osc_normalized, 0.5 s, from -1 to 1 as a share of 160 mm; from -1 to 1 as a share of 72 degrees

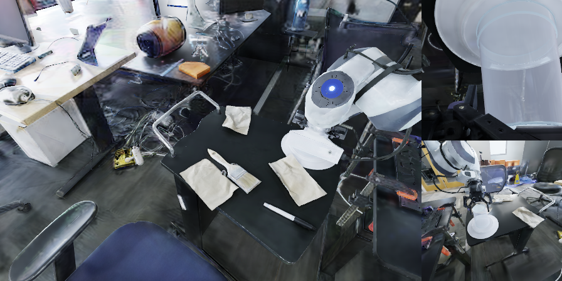R 365 -55 88, -7 -63 -77, 99 -12 0, 88. Camera 425 588 577, 32 -64 -70, -90 -44 -1

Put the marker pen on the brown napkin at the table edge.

[0.007, 0.088, 0.215, 0.005, 0.005, 0.008, -1.00]
